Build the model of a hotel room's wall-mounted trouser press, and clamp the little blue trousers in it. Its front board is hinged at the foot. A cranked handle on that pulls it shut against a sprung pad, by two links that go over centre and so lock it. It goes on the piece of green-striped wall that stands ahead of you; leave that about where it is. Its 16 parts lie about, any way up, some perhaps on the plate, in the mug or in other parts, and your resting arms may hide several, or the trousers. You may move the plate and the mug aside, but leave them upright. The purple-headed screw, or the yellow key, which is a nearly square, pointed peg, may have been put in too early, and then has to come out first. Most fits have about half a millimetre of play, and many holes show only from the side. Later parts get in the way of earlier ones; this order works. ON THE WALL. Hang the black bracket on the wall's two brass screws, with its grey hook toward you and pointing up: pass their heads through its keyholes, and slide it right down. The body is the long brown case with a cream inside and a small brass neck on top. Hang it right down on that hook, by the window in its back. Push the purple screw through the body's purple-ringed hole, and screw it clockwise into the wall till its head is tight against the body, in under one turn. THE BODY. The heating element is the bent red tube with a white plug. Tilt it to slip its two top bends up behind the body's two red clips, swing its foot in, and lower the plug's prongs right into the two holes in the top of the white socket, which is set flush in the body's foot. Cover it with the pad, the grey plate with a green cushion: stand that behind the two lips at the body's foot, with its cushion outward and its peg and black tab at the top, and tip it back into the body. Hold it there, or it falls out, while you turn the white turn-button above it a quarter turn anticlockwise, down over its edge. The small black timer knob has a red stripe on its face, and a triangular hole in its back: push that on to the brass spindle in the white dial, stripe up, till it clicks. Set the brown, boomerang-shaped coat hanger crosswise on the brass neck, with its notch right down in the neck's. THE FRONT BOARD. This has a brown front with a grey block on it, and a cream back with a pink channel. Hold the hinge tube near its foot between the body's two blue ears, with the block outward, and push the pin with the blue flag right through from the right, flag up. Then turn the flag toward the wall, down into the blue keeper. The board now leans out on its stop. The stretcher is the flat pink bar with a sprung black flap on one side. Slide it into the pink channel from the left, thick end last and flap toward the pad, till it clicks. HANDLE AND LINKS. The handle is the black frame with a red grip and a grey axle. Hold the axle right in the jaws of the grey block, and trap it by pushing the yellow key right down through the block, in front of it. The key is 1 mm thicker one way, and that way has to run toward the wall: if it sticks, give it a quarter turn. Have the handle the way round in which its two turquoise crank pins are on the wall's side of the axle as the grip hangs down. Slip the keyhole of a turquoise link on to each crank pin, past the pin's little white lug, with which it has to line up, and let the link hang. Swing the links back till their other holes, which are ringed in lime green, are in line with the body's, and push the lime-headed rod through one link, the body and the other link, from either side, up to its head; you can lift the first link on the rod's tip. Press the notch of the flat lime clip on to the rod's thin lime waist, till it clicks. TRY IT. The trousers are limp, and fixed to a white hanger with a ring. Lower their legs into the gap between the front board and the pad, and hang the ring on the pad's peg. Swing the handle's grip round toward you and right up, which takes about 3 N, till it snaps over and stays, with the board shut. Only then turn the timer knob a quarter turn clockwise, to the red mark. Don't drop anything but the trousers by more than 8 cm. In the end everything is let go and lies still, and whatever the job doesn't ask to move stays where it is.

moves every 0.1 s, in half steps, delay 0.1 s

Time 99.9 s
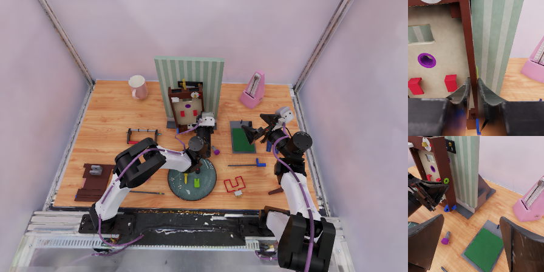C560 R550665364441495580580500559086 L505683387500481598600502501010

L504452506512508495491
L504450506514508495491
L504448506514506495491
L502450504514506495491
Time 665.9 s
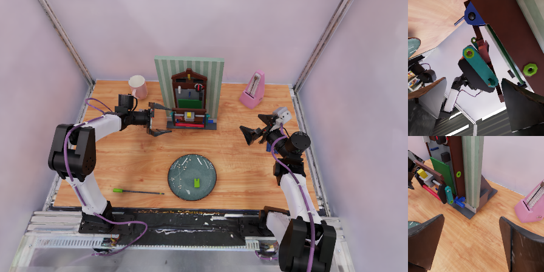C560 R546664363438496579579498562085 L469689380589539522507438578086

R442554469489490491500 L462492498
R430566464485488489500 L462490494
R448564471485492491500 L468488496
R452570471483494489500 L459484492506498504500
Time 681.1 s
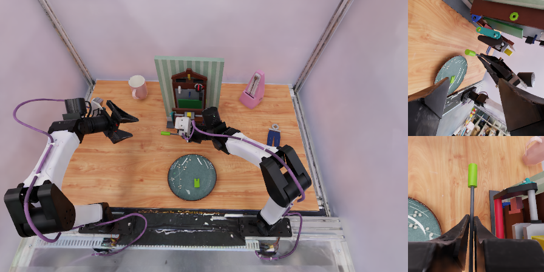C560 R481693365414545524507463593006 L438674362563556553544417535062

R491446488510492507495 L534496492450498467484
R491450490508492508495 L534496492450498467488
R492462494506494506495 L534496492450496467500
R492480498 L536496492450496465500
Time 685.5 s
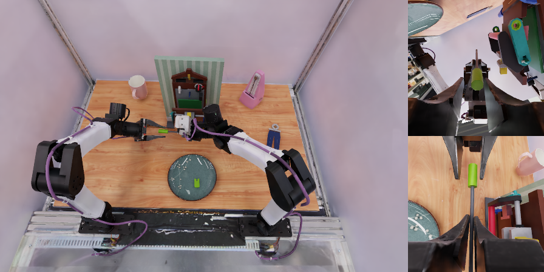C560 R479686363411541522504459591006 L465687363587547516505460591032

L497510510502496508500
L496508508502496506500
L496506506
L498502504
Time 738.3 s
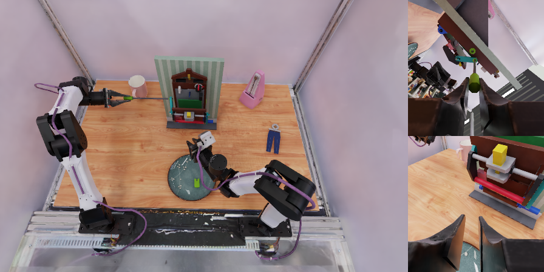C560 R491690356445499583583500555019 L425679400590530530499431572015

L494490502506500500490
L496494500
L496496500
hold
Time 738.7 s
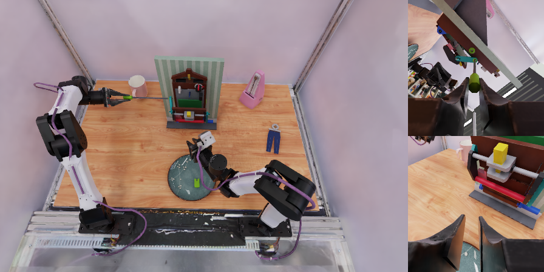C560 R491690356445499583583500555019 L425678401590530530500429570015

hold
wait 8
L498500500500502502490
L496500498498504504490
L496500500
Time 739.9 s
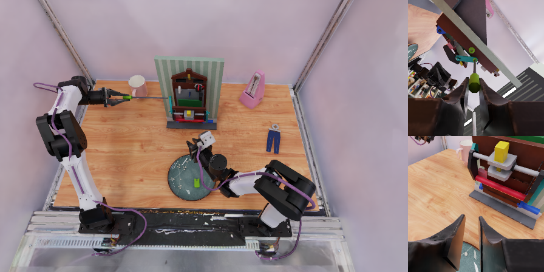C560 R491690356445499583583500555019 L425677401591530530500429570015

L496504498
L498508496
L498508496
L498508498
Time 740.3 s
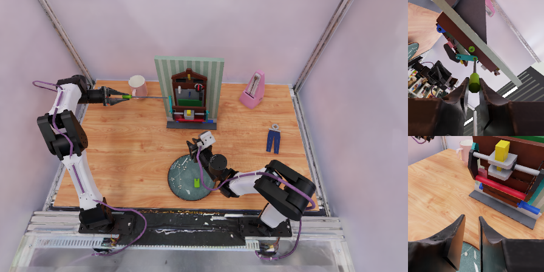C560 R491690356445499583583500555019 L425677401591530529501429570015

L498508500
L498508500
L498506500
L498506500
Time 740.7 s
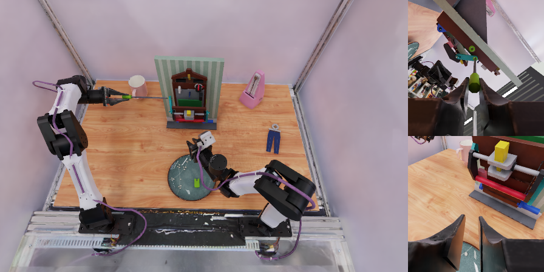C560 R491690356445499583583500555019 L425677401591530529501429571015

L498506500
L498506502
L498506502
L498506502
L498504502
L498504500
L500504500
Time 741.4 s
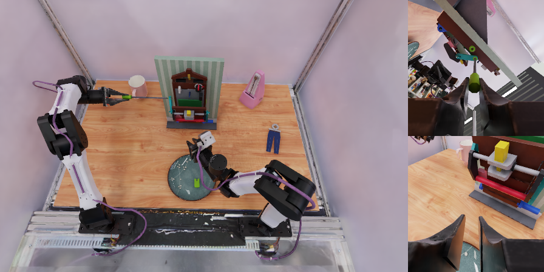C560 R491690356445499583583500555019 L424677401591530529501429571015

L498504500
L500504500
L500504500
L500504500
L500504500
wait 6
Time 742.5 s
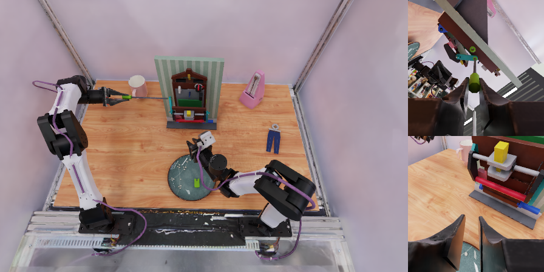C560 R491690356445499583583500555019 L424677401591531529501430571015

hold
L506500500
L512498499
L514494499
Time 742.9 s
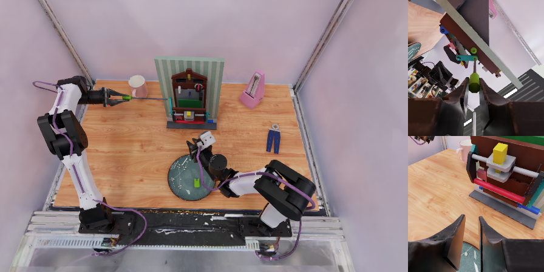C560 R491690356445499583583500555019 L424679400590532529502431572015

L516488499
L520480501510502499490
L520476501512504501490
L518470501514504501490
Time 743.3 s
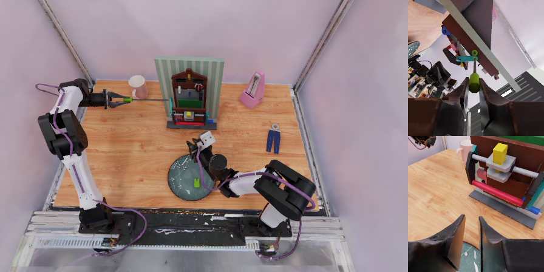C560 R491690356445499583583500555019 L424682400591531528499434575015

L518466501514504503490
L518466499514504503490
L518466499514506503490
L518466499514506503490
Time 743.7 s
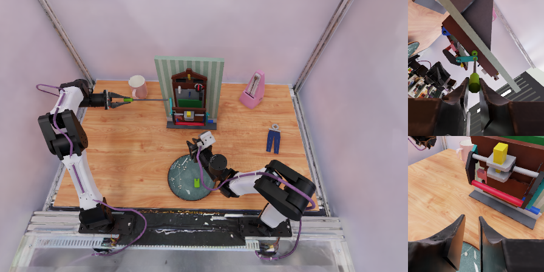C560 R491690356445499583583500555019 L425682401591531529499434575015

L516468497514504503490
L514470497512504503490
L510474497508502502490
L508488498
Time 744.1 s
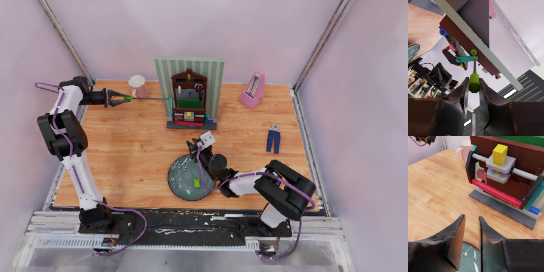C560 R491690356445499583583500555019 L425678401590531530501430571015

L506502500
L506506500
L504506500
L502506500
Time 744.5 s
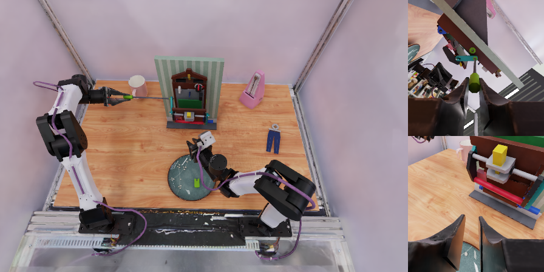C560 R491690356445499583583500555019 L426677400590531530502428570015

L500506500
L500506500
L500506500
L500506500
L500506500
L500506500
L500506500
L500506500
L500506500
L500506500
L500506500
L504504500
L506504498
L508504498
L510502497
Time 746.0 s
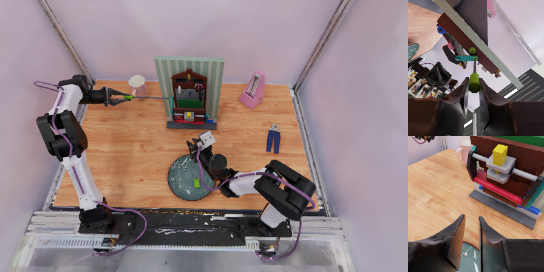C560 R491690356445499583583500555019 L426677400590531530501430571015

L512498497
L514496497
L514492497
L514488497506502504490
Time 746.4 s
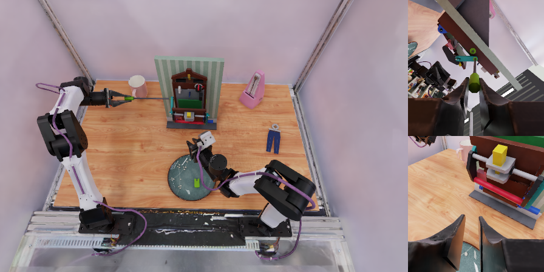C560 R491690356445499583583500555019 L426679400591530529499432573015

L512486497508502506490
L514486495508504506490
L514486495508504506490
L512486495508504504490
L512486495508502504490
L512486495506502504490
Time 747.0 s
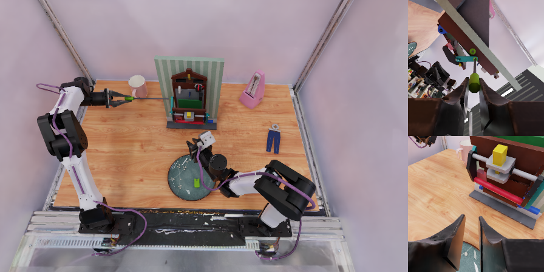C560 R491690356445499583583500555019 L426679400591530530499432573015

L512486495506502504490
L512488495504502504490
L512488495
L512490495
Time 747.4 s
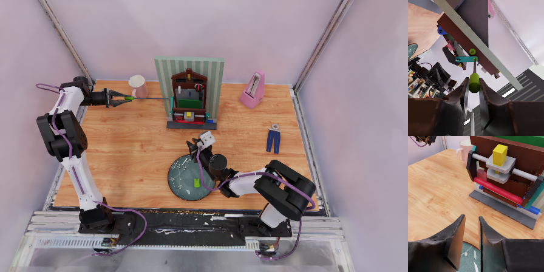C560 R491690356445499583583500555019 L426679401590530530499430572015

L504490496
L498492496
L496492496
L490492499
L486496499
L480500499
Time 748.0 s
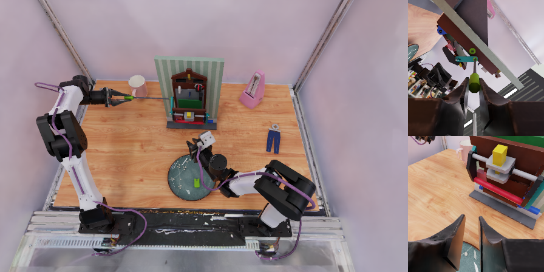C560 R491690356445499583583500555019 L426677400590531530501429570015

L474508501
L470516504496498498490
L472522506492496496490
L476524505492496496490
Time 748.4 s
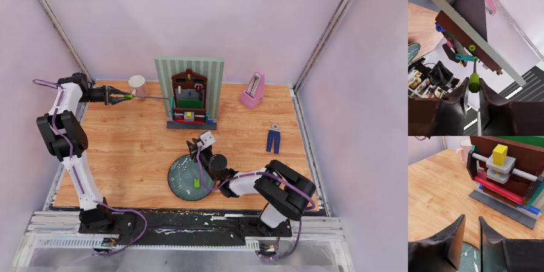C560 R491690356445499583583500555019 L427675400591531529504427568015

L476524505492496496490
L476524505492496496490
L476524505492496496490
L476522505494496496490
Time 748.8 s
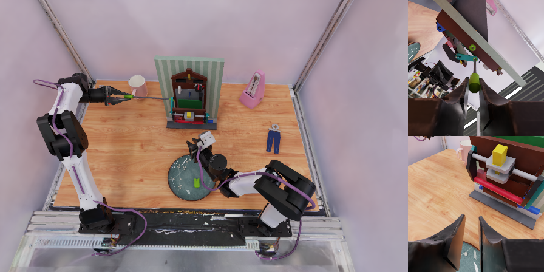C560 R491690356445499583583500555019 L427675400591531528503428569015

L480512505
L486502503
L494492502
L494492502
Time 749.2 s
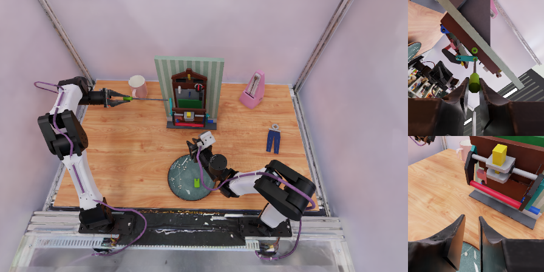C560 R491690356445499583583500555019 L425679400591531528502430572015

L494492502
L494494502
L494494502
L496494502
L496496502
L496496500
L498496500
L498496500
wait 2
L498498500500500494490
L496498500499502490490
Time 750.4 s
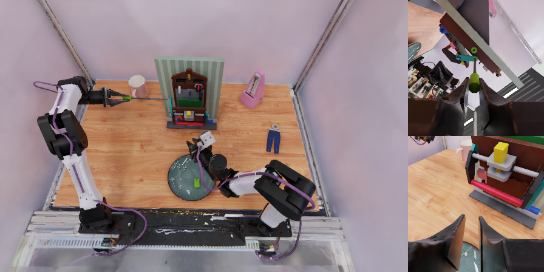C560 R491690356445499583583500555019 L424678400591531529502429571015

L496500500500502492490
L496502500500502492490
L498506498496500494490
L498508498
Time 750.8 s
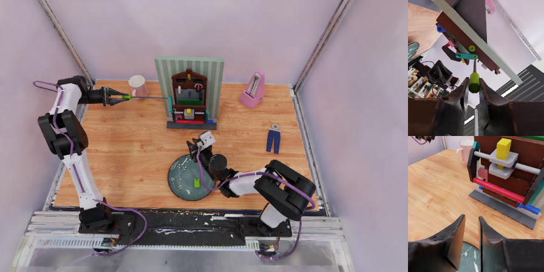C560 R491690356445499583583500555019 L424677401592528529501428569015

L498508498
L498508498
L498508498
L498508498
L498508498
L500506498
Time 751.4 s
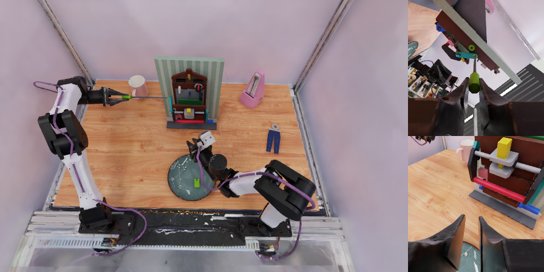C560 R491690356445499583583500555019 L424677401592527528500428570015

L500504498
L500504498
hold
hold
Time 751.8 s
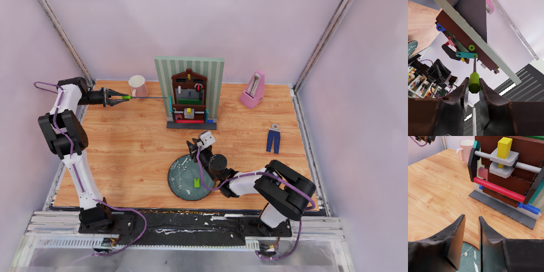C560 R491690356445499583583500555019 L424678400592527528499429570015

L506500500
L512500499
L514500501
L516492501
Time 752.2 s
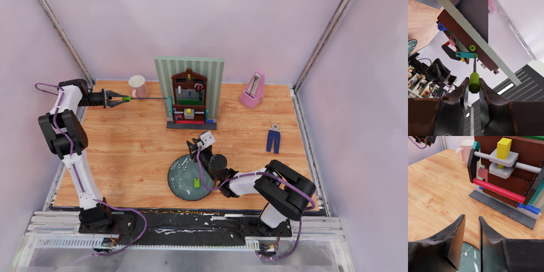C560 R491690356445499583583500555019 L424679400592526528498431573015

L520484503508502506490
L522480503508504508490
L522478501510504507490
L522476501511504509490
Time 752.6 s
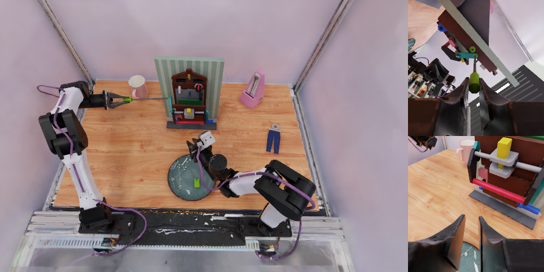C560 R491690356445499583583500555019 L424681400593525528496433574015

L522478501511504509490
L522478499511504509490
L522476499511504509490
L520478499508504508490
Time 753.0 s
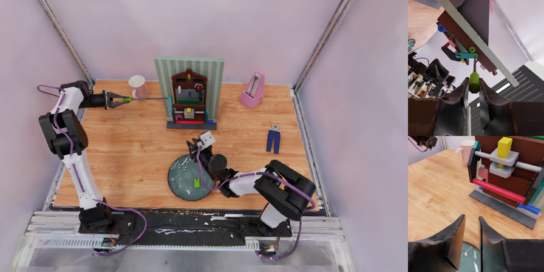C560 R491690356445499583583500555019 L424681401593525528496432574015

L518480497508504508490
L514488497504502506490
L508496498
L506502500
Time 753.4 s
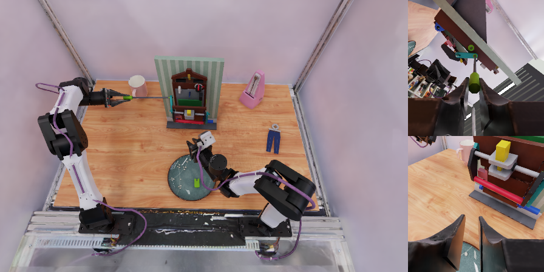C560 R491690356445499583583500555019 L425677400592526529498429570015

L504506500
L502508500
L500506498
L500506498
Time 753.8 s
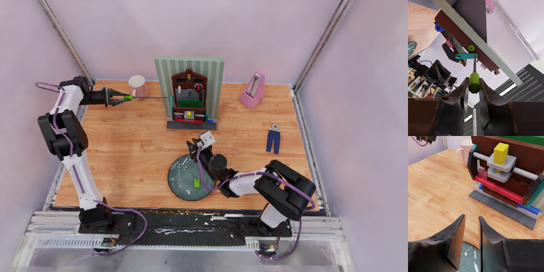C560 R491690356445499583583500555019 L426677400592527529499429570015

L500506500
L500504500
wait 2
L502502500
L506500498
L508500498
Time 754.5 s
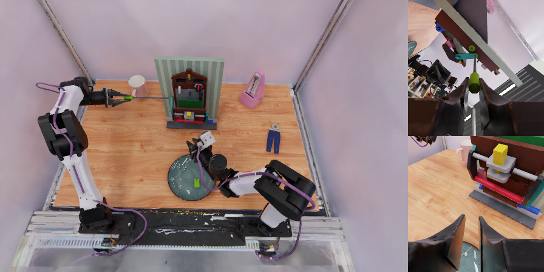C560 R491690356445499583583500555019 L426678400592527529499429571015

L510496497
L512488497
L514484497506502502490
L514482497
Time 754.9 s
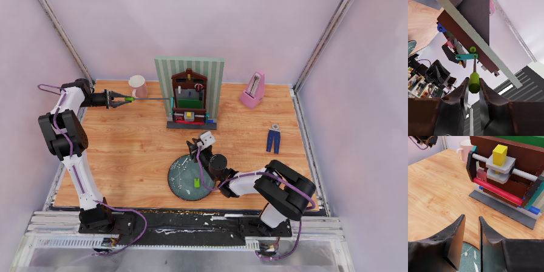C560 R491690356445499583583500555019 L426680400592527529498431572015

L514484497
L514484497
L514484497
L514484495
L514484495
L512486495
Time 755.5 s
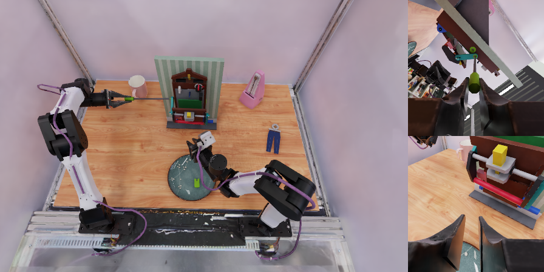C560 R491690356445499583583500555019 L426679400592527529498430571015

L512488497
L512490497
L514492497
L512492497
L504492498
L498494500
L496494500
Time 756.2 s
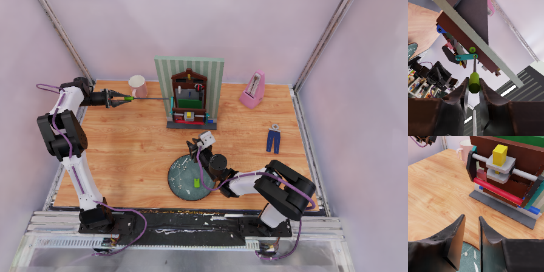C560 R491690356445499583583500555019 L426678400591528530499429570015

L490496503
L484504505
L484510505496500494490
L480520507494500492490
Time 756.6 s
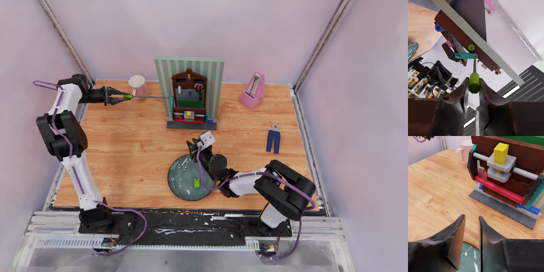C560 R491690356445499583583500555019 L426675400591529529502427568015

L474530507492498492490
L474530507492498492490
L474530509494498492490
L476528509496498492490
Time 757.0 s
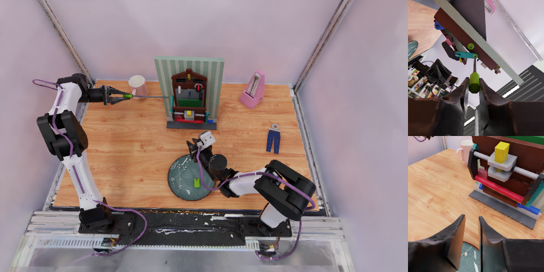C560 R491690356445499583583500555019 L426674400591530528502428569015

L476528509496498492490
L476528509496498492490
L477528511498498492490
L480526509498498494490
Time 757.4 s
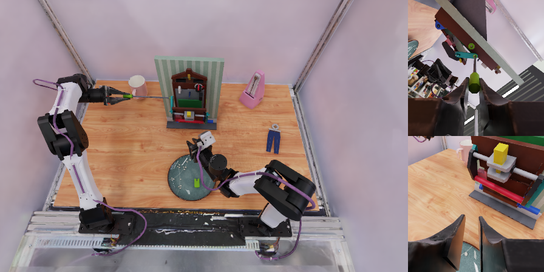C560 R491690356445499583583500555019 L426675400592529527502428570015

L482516505498498494490
L484504503
L490496501
L494496500
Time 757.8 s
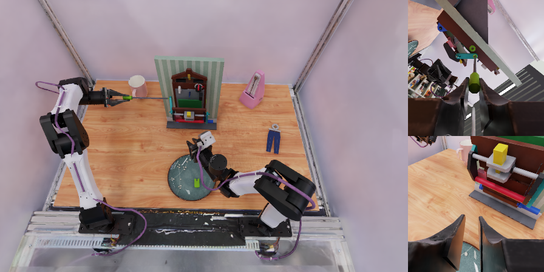C560 R491690356445499583583500555019 L425678401592527527500430571015

L494498500
L496498500
hold
hold
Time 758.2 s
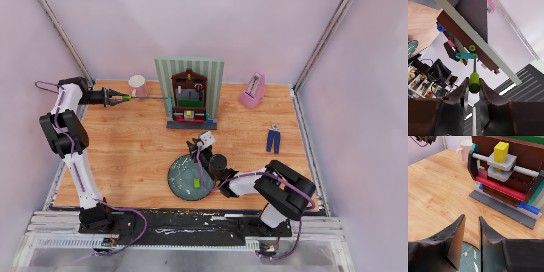C560 R491690356445499583583500555019 L424678401592527527500429571015

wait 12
L498500498500500504490
L496500498498500508490
L496500498498500508490
L496500498500500508490
L498500500500500508490
L498502500500500508490
L498502500500500508490
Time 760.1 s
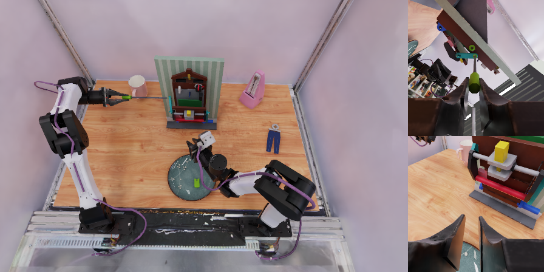C560 R491690356445499583583500555019 L424678401592528527500430571015

L498502500500500506490
hold
L496504500
L496504500
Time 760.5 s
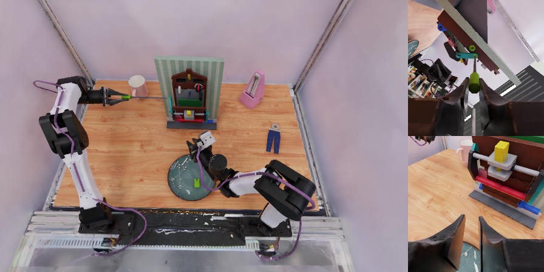C560 R491690356445499583583500555019 L424677401592529527501430571015

L496504500
L496506500
L496506500
L496506500
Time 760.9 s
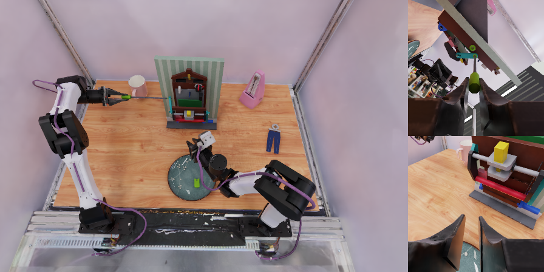C560 R491690356445499583583500555019 L424677401592530527502430571015

L496506502
L496506502
L496506502
L496506502
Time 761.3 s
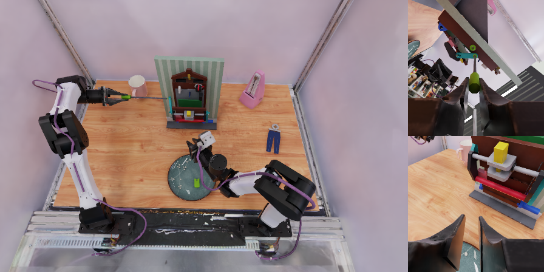C560 R491690356445499583583500555019 L424677400592530527502430571015

L496506502
L498506502
L504506502
L508508502
L512506499
L514506499
L518502499
